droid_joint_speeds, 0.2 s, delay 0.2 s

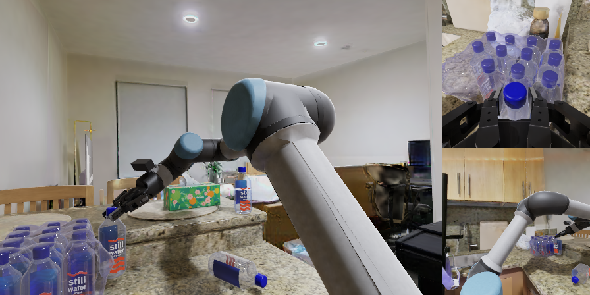R joints -196 -52 59 -72 -34 -120, 748 142 196, -1 87 -50, 100 0 -1, 33. Camera 35 426 357, 71 -70 2, -70 -71 -2

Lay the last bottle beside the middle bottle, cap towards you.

[-0.10, -0.31, 0.39, -0.08, -0.24, -0.32, 1.00]
